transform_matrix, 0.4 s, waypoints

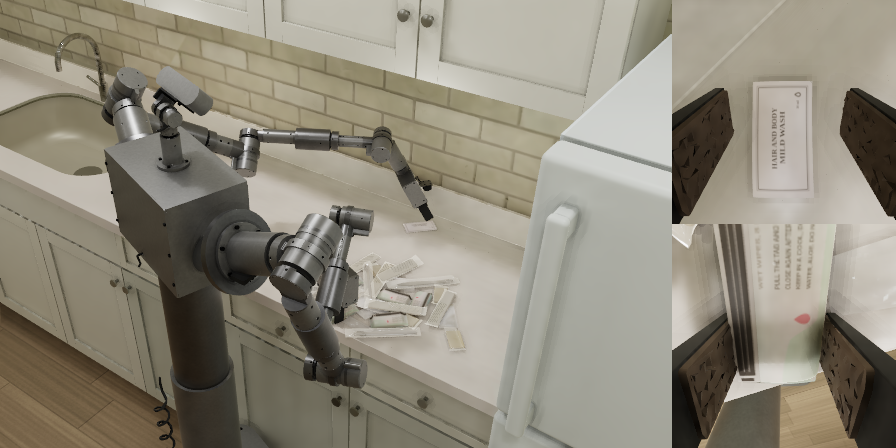R 287 -100 16, -1 0 -100, -5 -100 0, 39. L 743 70 63, 43 -20 -88, -44 -90 -1, 55. Camera -553 -1268 1275, 48 67 -56, 81 -59 0
right matrix: 0.999 -0.046 -0.009 0.287 -0.046 -0.999 0.004 -0.100 -0.010 -0.004 -1.000 0.016; gripper: 0.039
left matrix: 0.789 -0.441 0.427 0.743 -0.393 -0.897 -0.200 0.070 0.471 -0.010 -0.882 0.063; gripper: 0.055

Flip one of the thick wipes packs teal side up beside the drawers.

right matrix: 0.999 -0.032 -0.011 0.287 -0.032 -0.999 0.013 -0.100 -0.011 -0.013 -1.000 0.021; gripper: 0.035
left matrix: 0.792 -0.438 0.426 0.743 -0.389 -0.899 -0.202 0.070 0.471 -0.006 -0.882 0.063; gripper: 0.063
